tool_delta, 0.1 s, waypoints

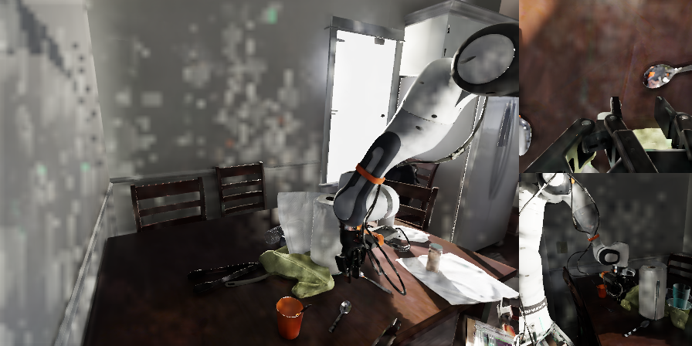R 303 511 714, 6 99 -9, -81 0 -59, 38. Camera 604, 0 23 97, 100 -1 0

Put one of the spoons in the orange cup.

R510420491500481496501
